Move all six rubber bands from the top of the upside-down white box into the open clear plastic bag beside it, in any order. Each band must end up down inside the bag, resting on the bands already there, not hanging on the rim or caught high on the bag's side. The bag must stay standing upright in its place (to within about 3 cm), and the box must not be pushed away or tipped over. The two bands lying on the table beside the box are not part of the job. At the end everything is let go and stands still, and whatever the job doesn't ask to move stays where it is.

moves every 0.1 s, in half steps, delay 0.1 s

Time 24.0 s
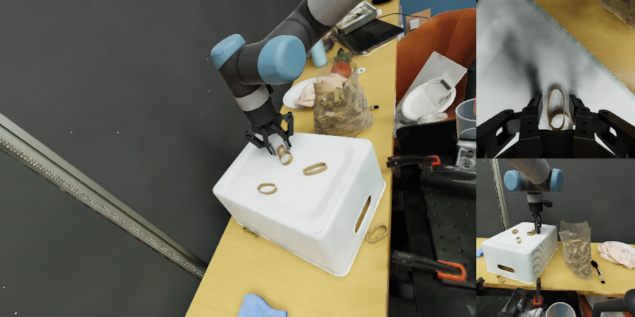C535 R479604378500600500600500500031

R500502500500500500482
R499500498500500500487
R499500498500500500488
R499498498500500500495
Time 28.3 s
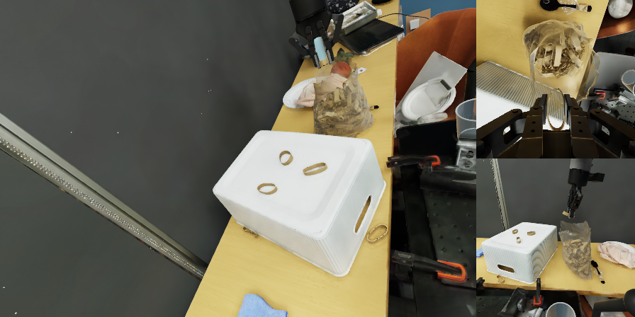C535 R528581405496599484597500475021

R525626499
R514562497
R506518498
hold
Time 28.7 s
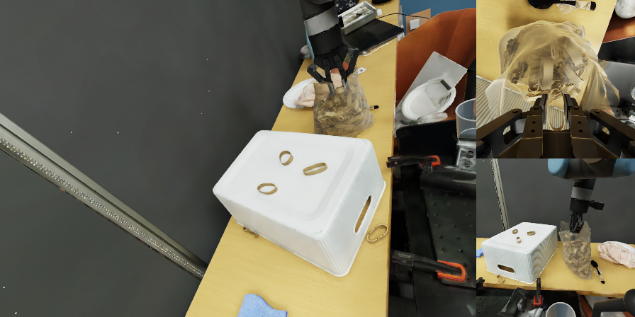C535 R531596405496599484597500475021

hold
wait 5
R500498500501500502514
R500498500501500502506
R500498500500500500506
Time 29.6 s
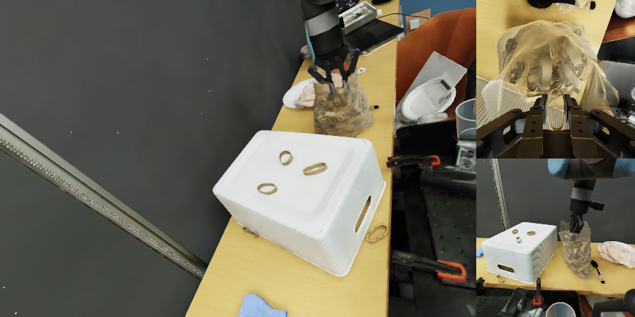C535 R531597405496599484597500475029

R498496501
hold
hold
hold
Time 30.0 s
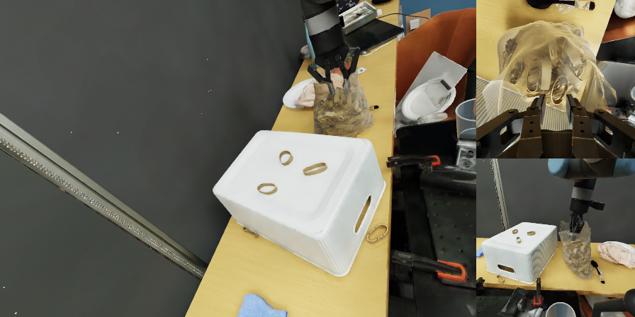C535 R531596405496599484597500475027

hold
R493480498
R480430499
R468366493
R462322482
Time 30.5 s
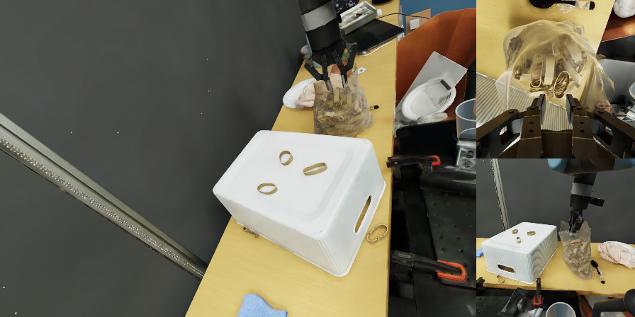C535 R528586405497599484597499475027

R466322472
R478370474
R490434484
R498480494
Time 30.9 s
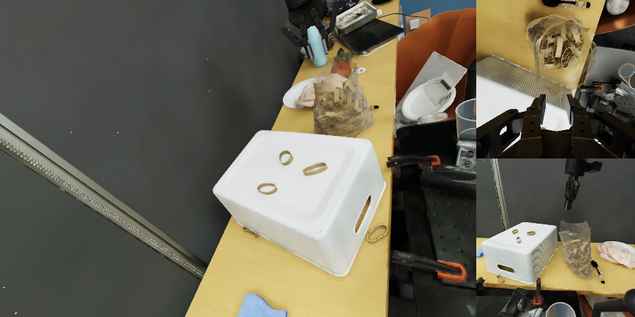C535 R524562401497599484597499475027

R499494498
R499494498
R499496498
hold
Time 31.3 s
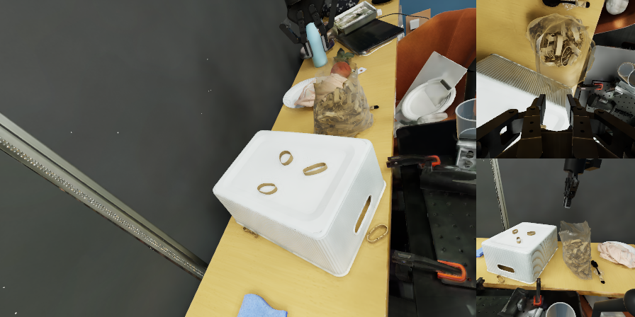C535 R524562401496599484597499475027

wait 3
R485510495503496501500
R451540482506486500500
R403582456510472498500
R363620428512460498500
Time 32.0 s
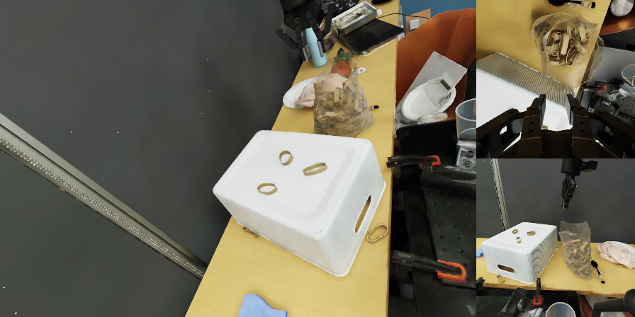C535 R516567398497599487598500482027

R345642401514454497500
R346648381515452499500
R367638374515454499500
R397616386511462500500
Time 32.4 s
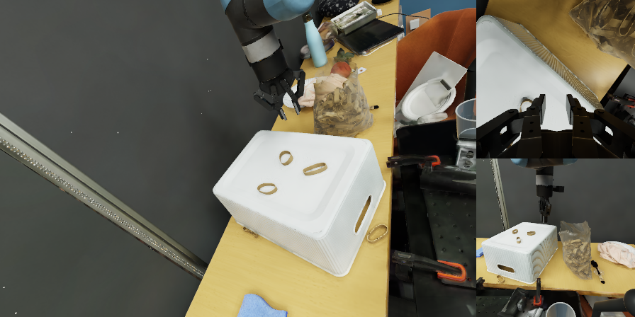C535 R489591378499600497599501511027

R437580421508476499500
R474542463504490499500
R497518491
R504512499
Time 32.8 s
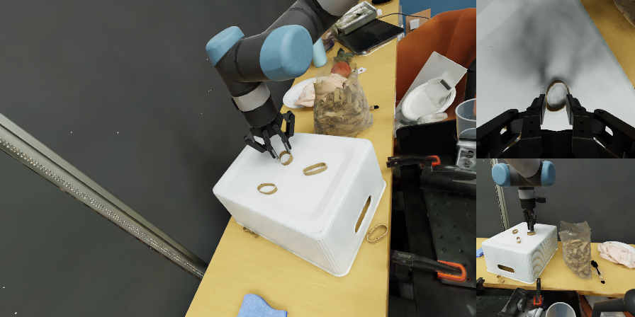C535 R480599368499600501598501522027

R504512499
R504512501
R503508501
R503504501
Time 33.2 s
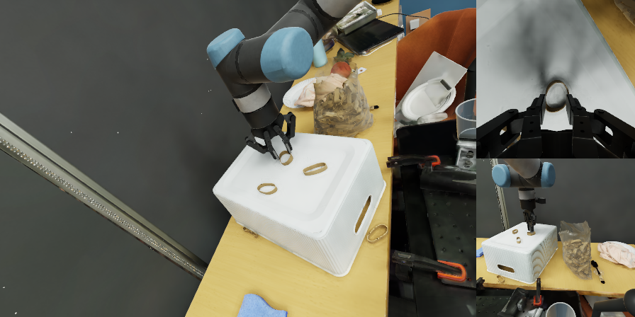C535 R481600368500600500598500522027

hold
hold
hold
R501504502500494500519
R503506501500488500519
